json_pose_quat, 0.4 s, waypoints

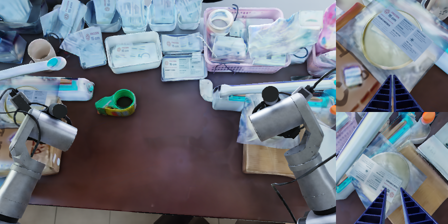R 501 -317 153, 33 -35 -88, -70 -71 2, 29. L 493 443 97, 37 49 -79, 73 -68 -9, 6. Camera 194 12 1028, 35 1 -94, 4 -100 0
{"right": {"position": [0.501, -0.317, 0.153], "rotation": [0.104, 0.897, -0.365, 0.225], "gripper": 0.029}, "left": {"position": [0.493, 0.443, 0.097], "rotation": [0.164, -0.874, -0.363, -0.278], "gripper": 0.006}}

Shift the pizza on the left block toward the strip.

{"right": {"position": [0.477, -0.268, 0.130], "rotation": [0.097, 0.894, -0.390, 0.198], "gripper": 0.030}, "left": {"gripper": 0.000}}
